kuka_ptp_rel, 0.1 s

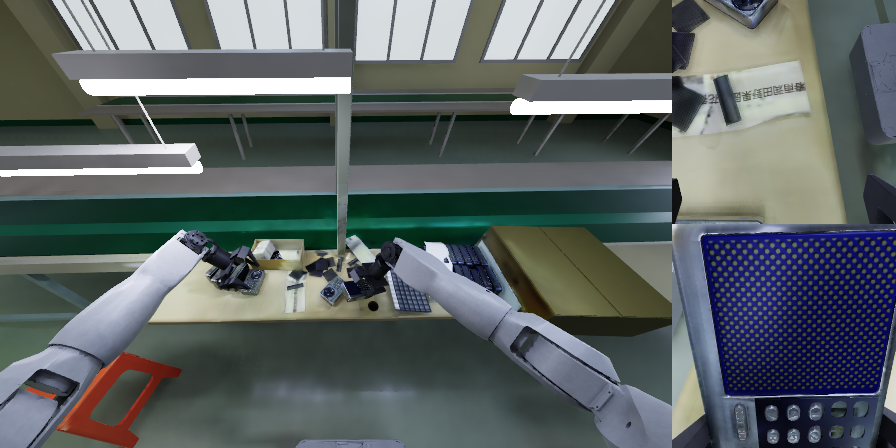R joints -38 -28 57 73 16 -5 73, 581 -43 86, -13 42 -90, 92 40 5, 70. L joints 28 53 -34 -75 9 -6 82, 573 353 189, -5 -66 -75, -99 11 -2, 89. Torso joints -168. Base. Camera 157 62 834, 72 0 -69, 0 -100 0

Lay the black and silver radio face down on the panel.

R: PTP_REL {A1 1.81, A2 0.38, A3 -2.48, A4 -0.76, A5 -3.83, A6 1.95, A7 -1.15}
R: GRIP(55.3)
L: PTP_REL {A1 -1.33, A2 -1.61, A3 0.92, A4 0.27, A5 3.18, A6 -0.60, A7 -0.64}
L: GRIP(89.3)
